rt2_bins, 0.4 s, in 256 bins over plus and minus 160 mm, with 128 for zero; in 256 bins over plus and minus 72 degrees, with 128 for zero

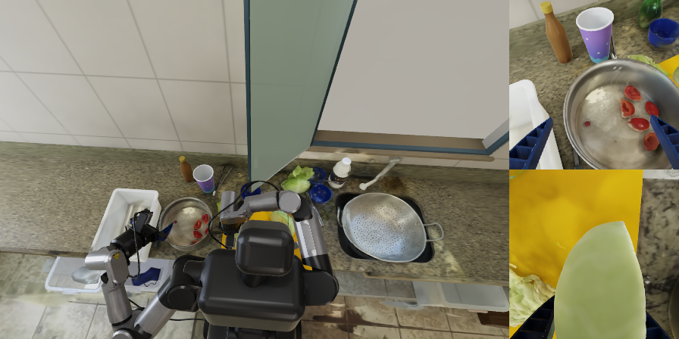R 268 112 61, -5 -1 -100, -3 100 0, 56. L 247 412 238, 77 -31 -56, -39 -92 -3, 102. Camera -148 -8 1296, 54 3 -84, 7 -100 1

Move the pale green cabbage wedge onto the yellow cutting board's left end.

0 128 128 124 128 128 128 214 128 128 128 128 128 128 0
